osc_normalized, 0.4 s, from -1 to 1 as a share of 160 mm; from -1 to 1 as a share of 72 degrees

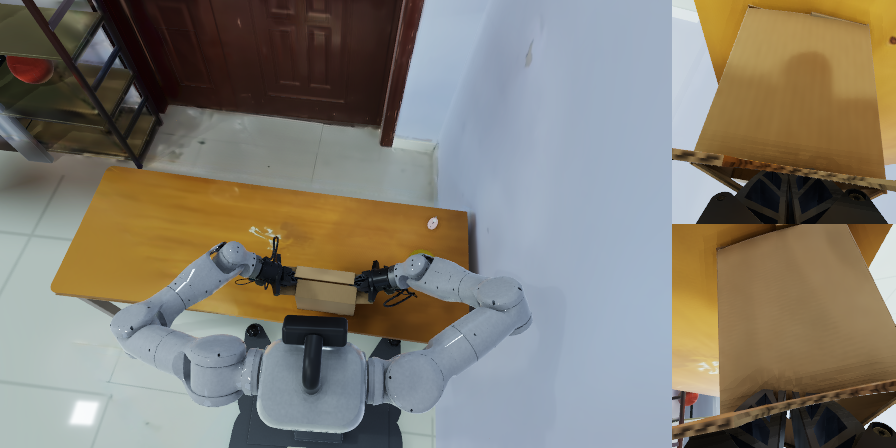R 345 -85 137, 0 80 -60, -98 12 16, 0. L 344 86 136, -1 -80 -59, 98 12 -17, 0. Camera -118 -35 1406, 48 1 -88, 6 -100 2

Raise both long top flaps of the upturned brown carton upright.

[0.000, -0.002, -0.012, -0.036, -0.102, 0.080, 0.34, -0.001, 0.000, -0.011, 0.041, -0.106, -0.082, 0.34]
